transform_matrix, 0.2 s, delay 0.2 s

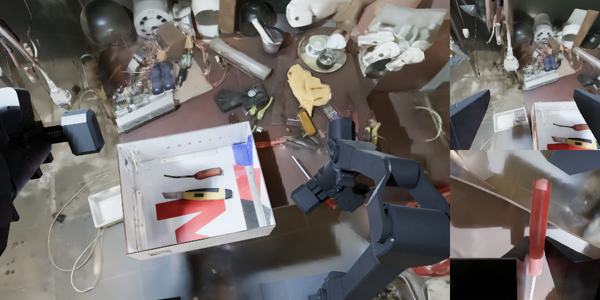R 268 -293 43, 1 -1 -100, -47 88 -1, 12. L 355 222 391, 78 -1 -63, 1 -100 3, 86. Camera 67 -21 866, 39 -5 -92, -14 -99 0
right matrix: -0.881 -0.474 0.013 0.268 -0.474 0.881 -0.007 -0.293 -0.008 -0.013 -1.000 0.043; gripper: 0.012
left matrix: 0.630 0.010 0.777 0.355 0.028 -1.000 -0.009 0.222 0.776 0.028 -0.630 0.391; gripper: 0.086

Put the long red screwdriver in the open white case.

right matrix: -0.878 -0.479 0.010 0.267 -0.479 0.878 -0.003 -0.293 -0.008 -0.007 -1.000 0.086; gripper: 0.000
left matrix: 0.630 0.010 0.776 0.355 0.028 -1.000 -0.009 0.222 0.776 0.027 -0.630 0.391
